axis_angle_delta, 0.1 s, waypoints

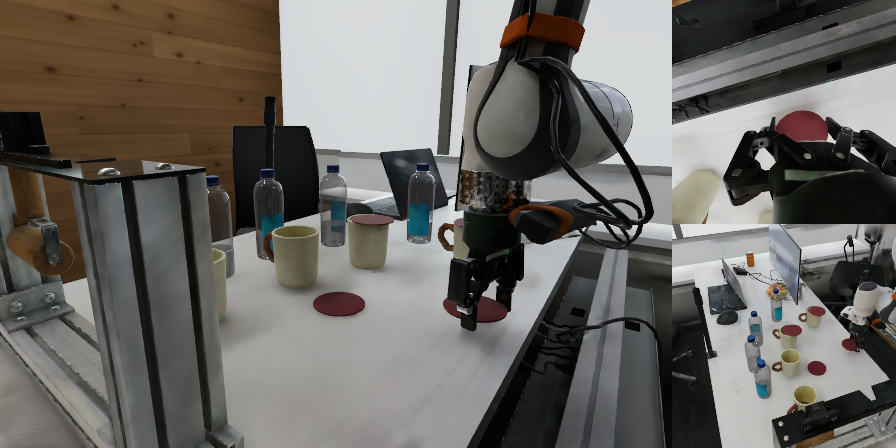R 305 -121 28, -5 1 -100, 27 96 -1, 86. Camera 169 416 303, 59 -77 -25, -79 -61 0

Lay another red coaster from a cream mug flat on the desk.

position: 0.3 -0.8 -1.8; rotation: 0.47 0.30 0.83 0.8; gripper: 7.5
